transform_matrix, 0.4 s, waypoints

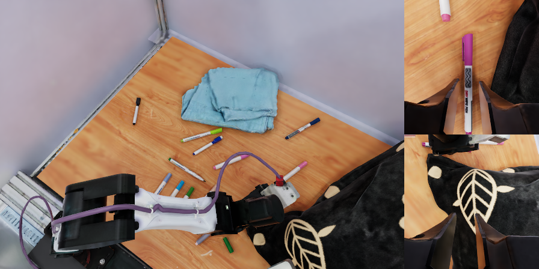R 218 -171 200, 66 42 -62, 74 -46 49, 24. L 342 -61 20, 61 -32 -72, -47 -88 -1, 29. Camera 148 2 772, 36 24 -90, 54 -84 -1
right matrix: 0.082 0.744 0.663 0.218 0.784 -0.459 0.418 -0.171 0.615 0.485 -0.621 0.200; gripper: 0.024
left matrix: 0.632 -0.472 0.615 0.342 -0.343 -0.882 -0.324 -0.061 0.695 -0.005 -0.719 0.020; gripper: 0.029

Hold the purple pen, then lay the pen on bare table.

right matrix: 0.090 0.747 0.659 0.217 0.789 -0.457 0.410 -0.170 0.607 0.483 -0.631 0.197
left matrix: 0.640 -0.463 0.614 0.342 -0.339 -0.887 -0.315 -0.060 0.690 -0.006 -0.724 0.019; gripper: 0.028
